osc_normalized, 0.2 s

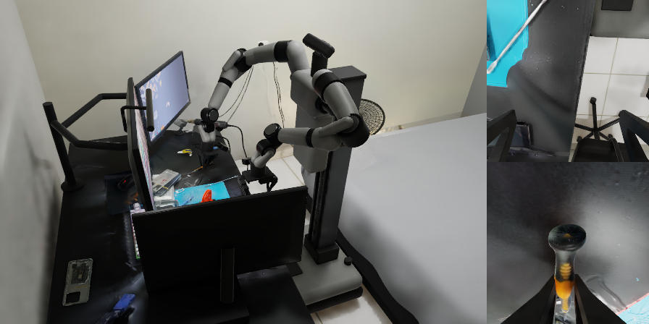R 413 -207 23, 23 4 -97, -28 96 -2, 15. L 310 187 135, 1 1 -100, -100 -3 -1, 89. Camera 765 1258 1070, -29 -77 -56, -94 35 0

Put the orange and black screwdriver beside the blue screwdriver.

[-0.278, -0.419, -0.013, 0.013, 0.000, -0.215, 1.00, 0.000, 0.000, 0.000, 0.000, 0.000, 0.000, -0.99]
